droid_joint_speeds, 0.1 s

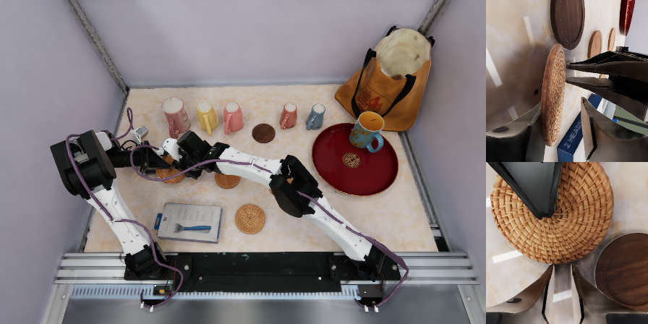R joints 58 150 128 -23 -10 -13, 321 253 19, 21 68 -70, 96 -28 2, 19. L joints 28 125 78 -61 64 35, 332 324 41, 29 -86 -42, -9 -47 88, 35. Camera -107 17 855, 49 4 -87, 1 -100 -4

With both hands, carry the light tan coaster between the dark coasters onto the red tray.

[0.00, -0.02, -0.05, 0.05, 0.00, 0.00, 0.79, 0.00, -0.02, -0.01, 0.05, 0.01, -0.05, 0.59]
